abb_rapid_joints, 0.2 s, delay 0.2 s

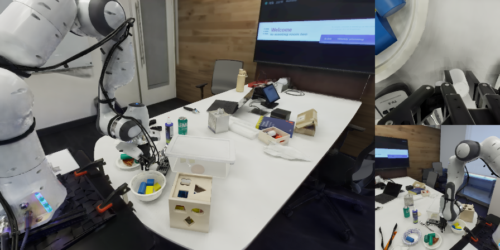R joints 13 48 0 -138 0 186 2, 416 103 21, 0 0 -100, -19 98 0, 25. Camera 24 -586 638, 64 63 -44, 71 -71 0
MoveAbsJ [13.2,48.3,0.1,-137.5,-0.4,186.2,2.1], vmax, fine, tool0;
g_MoveTo 24.8;

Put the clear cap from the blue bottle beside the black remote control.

MoveAbsJ [12.5,48.1,0.1,-138.1,-1.0,186.6,1.3], vmax, fine, tool0;
g_MoveTo 50.2;
